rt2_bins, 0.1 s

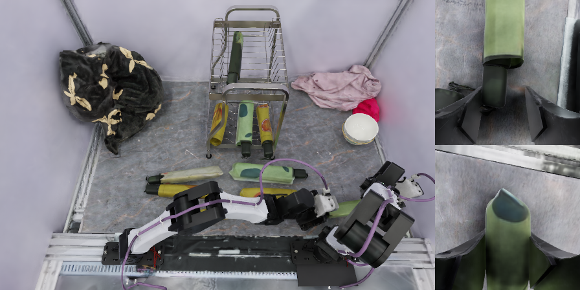R 156 -521 18, 10 -61 -79, -99 -17 0, 41. L 123 -305 19, 14 -85 -51, -99 -16 0, 51. Camera -158 12 962, 51 2 -86, 0 -100 -2

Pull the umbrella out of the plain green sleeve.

0 128 128 128 128 128 128 255 128 128 128 129 128 128 105
